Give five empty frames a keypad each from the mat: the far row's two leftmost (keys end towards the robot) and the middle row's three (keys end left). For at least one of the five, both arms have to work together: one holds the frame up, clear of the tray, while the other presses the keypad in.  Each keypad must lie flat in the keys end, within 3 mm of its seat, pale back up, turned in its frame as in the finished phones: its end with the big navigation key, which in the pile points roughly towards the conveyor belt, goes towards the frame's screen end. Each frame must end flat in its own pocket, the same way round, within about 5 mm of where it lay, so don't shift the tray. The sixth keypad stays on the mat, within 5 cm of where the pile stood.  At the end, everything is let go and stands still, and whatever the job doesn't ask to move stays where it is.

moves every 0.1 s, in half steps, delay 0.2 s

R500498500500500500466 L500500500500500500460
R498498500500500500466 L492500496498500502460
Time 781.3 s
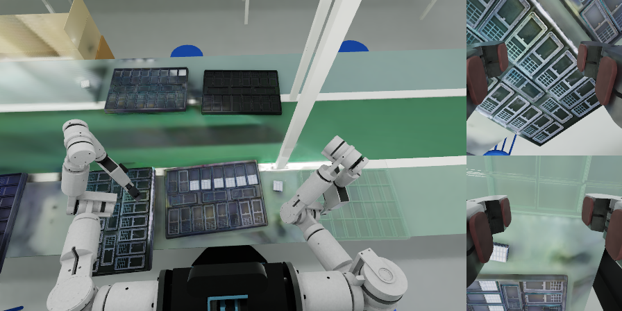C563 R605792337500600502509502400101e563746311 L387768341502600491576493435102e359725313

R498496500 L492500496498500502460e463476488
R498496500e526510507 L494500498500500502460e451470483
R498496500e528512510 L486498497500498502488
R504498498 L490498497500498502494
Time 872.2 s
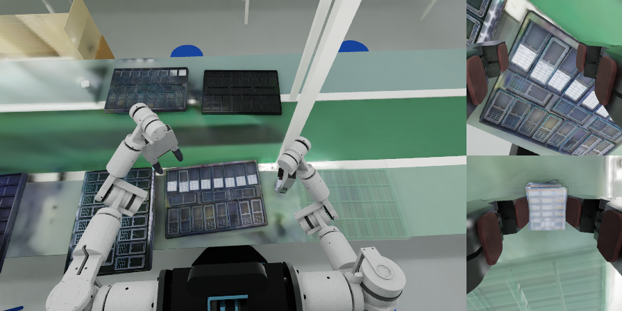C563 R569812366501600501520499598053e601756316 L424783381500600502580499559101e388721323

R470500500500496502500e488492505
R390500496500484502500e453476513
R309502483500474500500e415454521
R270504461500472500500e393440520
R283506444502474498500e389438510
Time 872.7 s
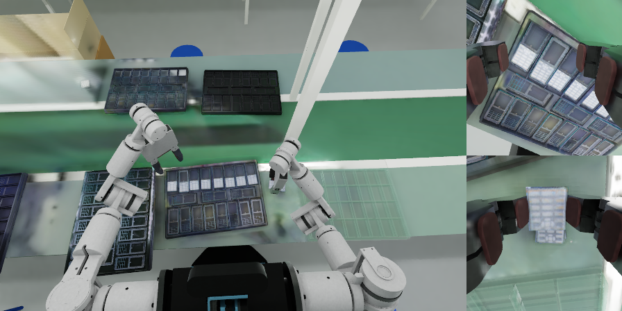C563 R546813364500600500510500600053e592751317 L424783381500600502580499559101e388721323

R331508444502480496500e406444501
R400506462502488496500e438462499
R465502486e476486499
R494500498
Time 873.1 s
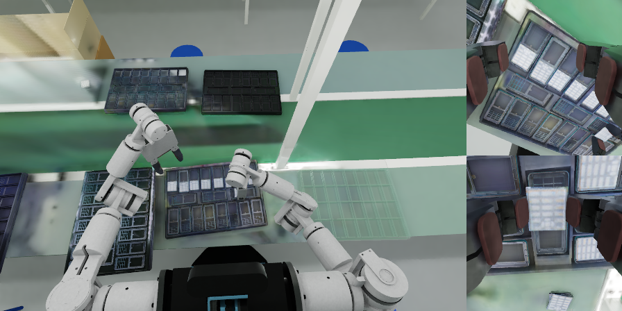C563 R508815352501600501494499600053e574741319 L424783381500600502580499559101e388721323

hold
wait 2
R502508506e504502500
R503520514500496500500e506504500
R505522514e506504500
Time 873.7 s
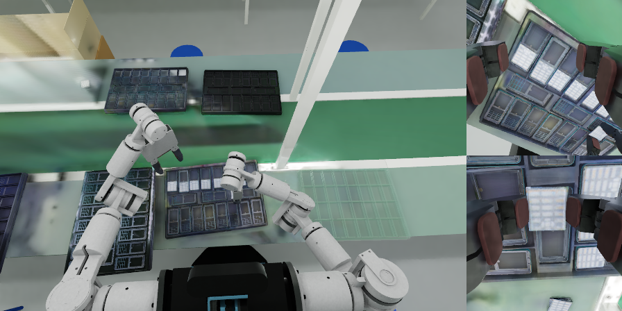C563 R507815353501600502495498600053e572740319 L424783381500600502580499559101e388721323

R506510508e504502500
hold
hold
hold
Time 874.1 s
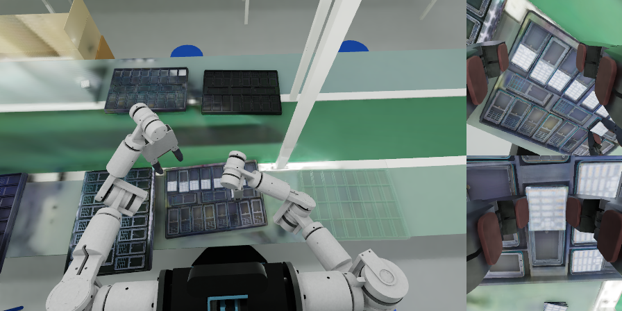C563 R508817355501600502493498600053e572740319 L424783381500600502580499559101e388721323

hold
R500500500500500500511
R500500500500500500511
R500500500
Re494506494
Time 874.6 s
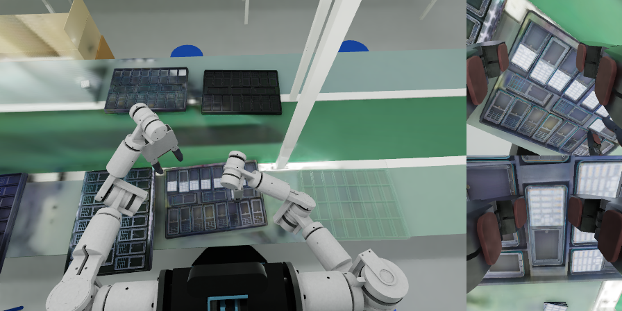C563 R508817355501600502493498600064e572741319 L424783381500600502580499559101e388721323

Re494506494
hold
R500480500500500500540
R500460500500498500540
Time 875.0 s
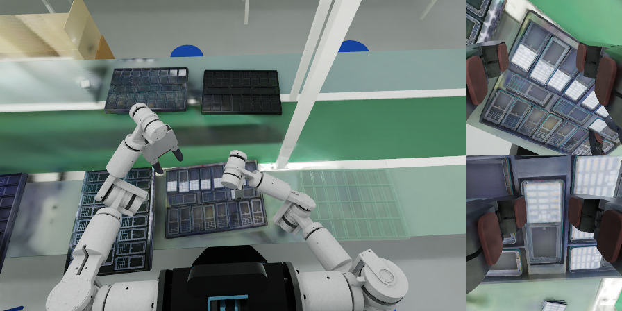C563 R509818356501600502493498600062e572740319 L424783381500600502580499559101e388721323

R498474502500500500512
R500494502
hold
hold
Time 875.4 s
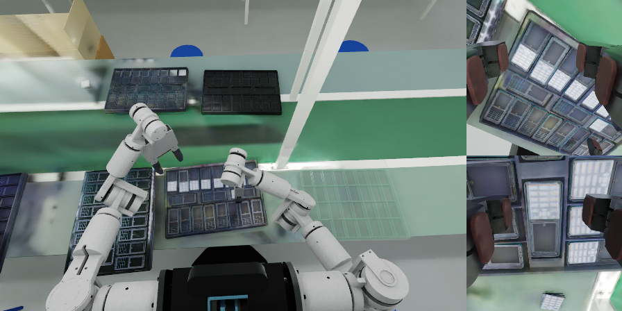C563 R509813356501600502493498600101e572739320 L424783381500600502580499559101e388721323

R504500500498500504500e510510499
R514498499495500514500e540526502
R532496498493502524500e574546500
R556490505492504530500e601560494
R577482516494506534500e617564485
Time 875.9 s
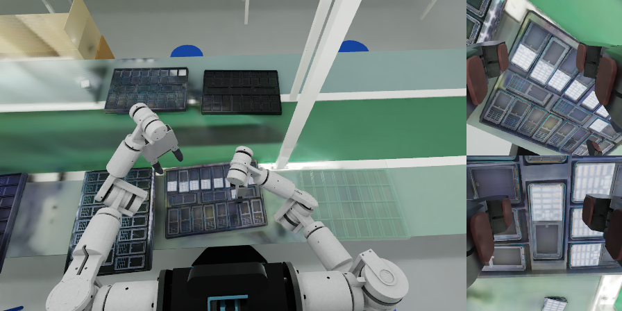C563 R511812355491600498493501600101e581744319 L424783381500600502580499559101e388721323

R595474523500510532500e622562475
R603472526507512526500e612554466
R591476523509510519500e588540467
R561486513505508510500e553524477
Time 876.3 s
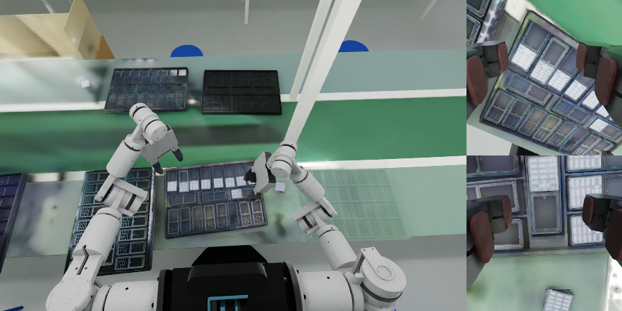C563 R529806359468595499498500600101e602755316 L424783381500600502580499559101e388721323

R526496505e521510491
R506502502
hold
hold
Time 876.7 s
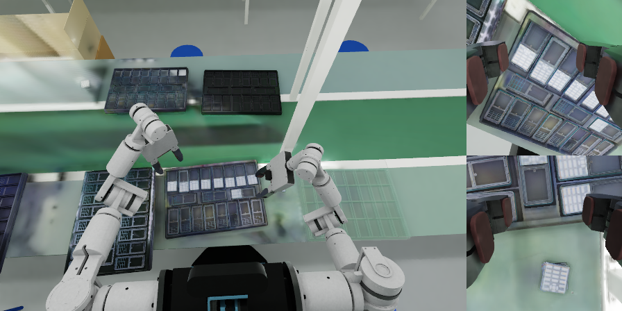C563 R538805361464593503502498600101e613760312 L424783381500600502580499559101e388721323

hold
R512506501498500504500e510508493
R538522502491500518500e544524472
R568534506488502531500e579540446
R601534514490508539500e598544425
R619526523498512540500e599538417
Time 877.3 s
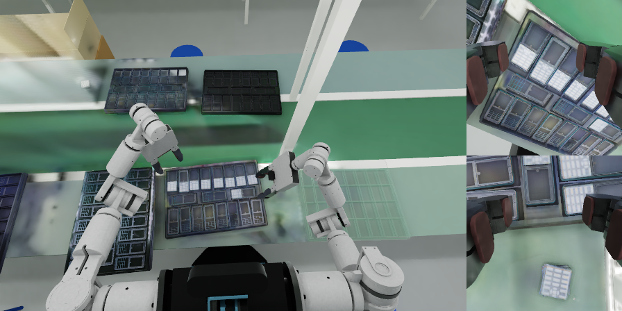C563 R543808361452588498499502600101e621764306 L424783381500600502580499559101e388721323

R613514526504516532500e584526425
R579506516503512518500e553512451
R536504506500504506500e521502483
R508502500
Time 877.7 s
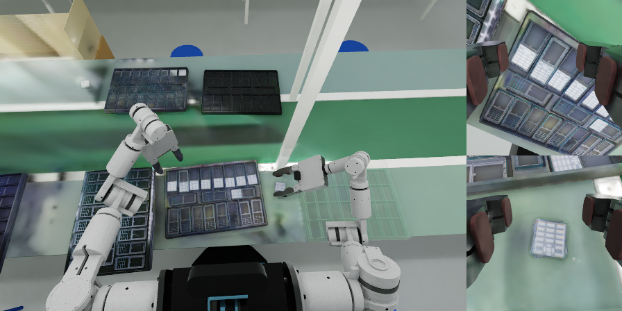C563 R566812365433574503507502600101e636770293 L424783381500600502580499559101e388721323

hold
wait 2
R498514502e496506492
R492534506500504500500e493514484
R492538504e493516480
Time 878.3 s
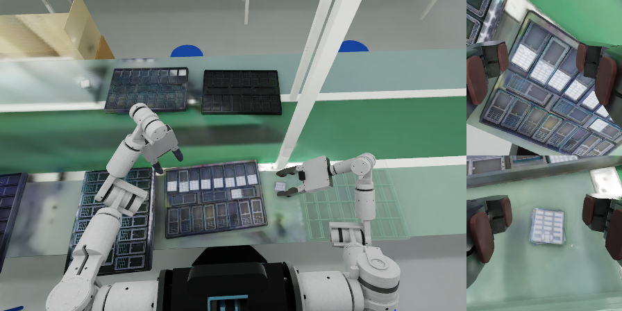C563 R566812366432573504507502600101e638770291 L424783381500600502580499559101e388721323

R496520498e497508490
R500504500
hold
hold
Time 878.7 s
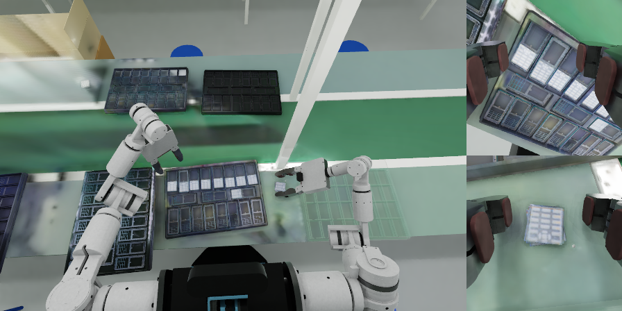C563 R565817366432573504509502600101e638772289 L424783381500600502580499559101e388721323

hold
R500504498500500500461
R500504498500502500461
R500504498
R500504500
hold
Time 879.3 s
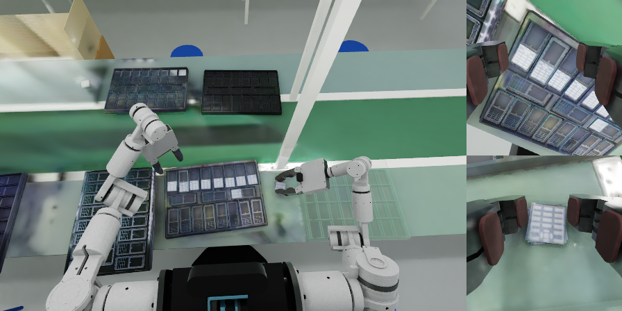C563 R565818366432573505510503599063e638772288 L424783381500600502580499559101e388721323

R500502500
hold
R502502500
R500502500
R500502500
R500500500
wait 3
R500502500
R500504500
R500504500500500500492
R500504500500500500491
R500502498
hold
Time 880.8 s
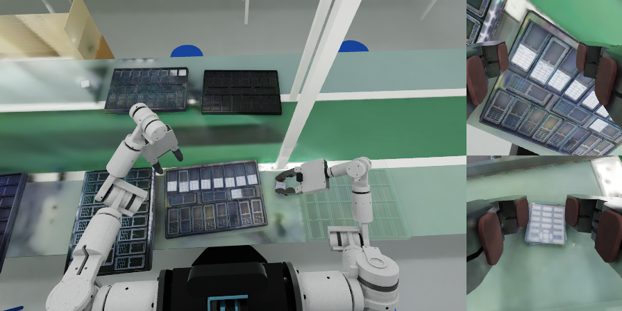C563 R565818367432573505510502599052e638772288 L424783381500600502580499559101e388721323

R500496498
R500494500
R500490500
R500488500
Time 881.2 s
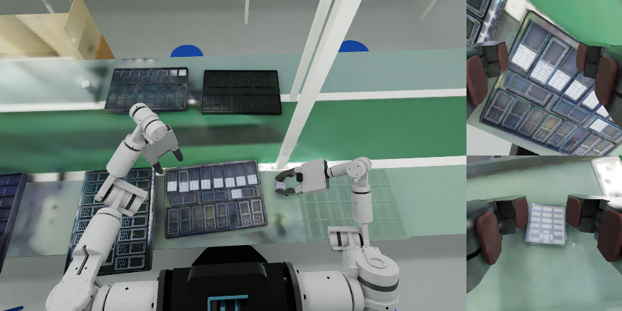C563 R565818367432573505510502599053e638772288 L424783381500600502580499559101e388721323

R500456500
R500424500
R502452504
R502488504
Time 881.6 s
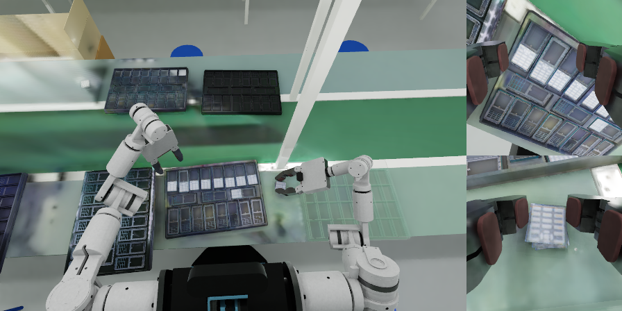C563 R564810365432573504509504599053e638771290 L424783381500600502580499559101e388721323

hold
hold
R440508497498496500500e469506512
R305514479498486498500e398516532
R204502449500476498500e344518539
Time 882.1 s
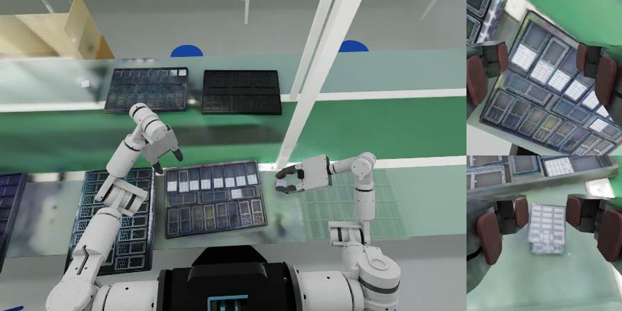C563 R561809366433574504510503599053e632770294 L424783381500600502580499559101e388721323

R255486442504478500500e368508527
R392486468504490502500e444502507
R480496493
hold
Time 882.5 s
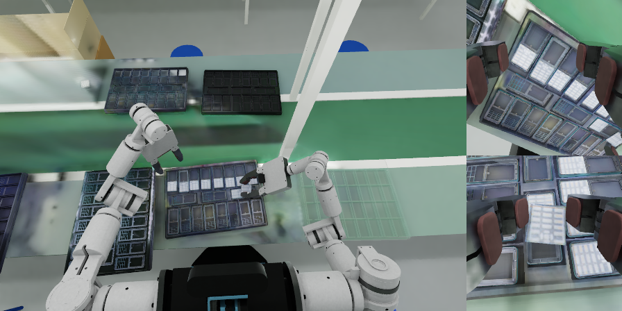C563 R514807357432573496496501600053e612772299 L424783381500600502580499559101e388721323

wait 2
R468504498498498502500e482496507
R392512492496492502500e439490517
R317520478496486502500e394480524
R286520462500484500500e375474519
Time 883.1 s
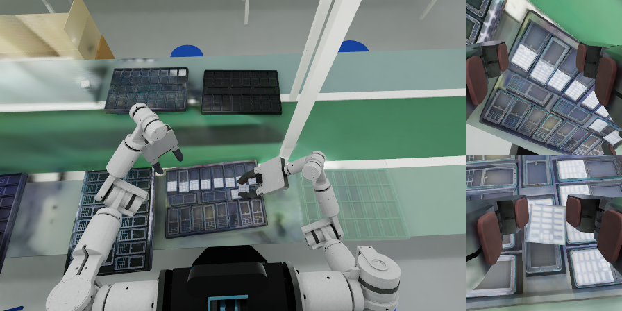C563 R506810358432573494495504600053e605771300 L424783381500600502580499559101e388721323

R306516453504484498500e383472509
R374508463504488500500e422478504
R451502483e468490500
R492502498
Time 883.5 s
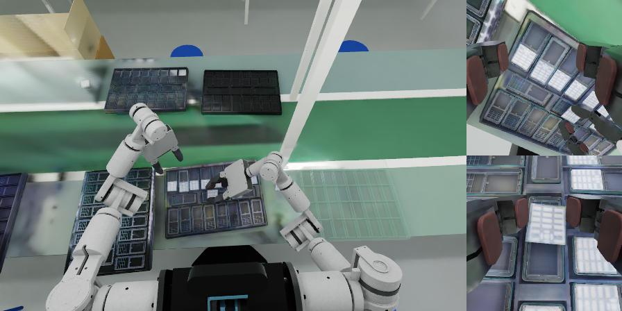C563 R466812349433573488484502599053e586767303 L424783381500600502580499559101e388721323

hold
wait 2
R502504502e500496504
R508512506500496500500e501492510
R510514509500494498500e501490512
